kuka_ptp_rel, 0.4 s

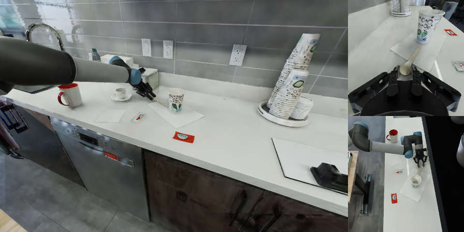R joints -179 -32 50 -114 -140 83, 848 -34 22, 8 -76 -64, -99 -11 0, 34. Camera 155 -443 385, 79 30 -53, 37 -93 3

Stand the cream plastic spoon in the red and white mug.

PTP_REL {A1 0.66, A2 -0.92, A3 -1.56, A4 3.36, A5 -0.05, A6 1.03}
GRIP(0.1)
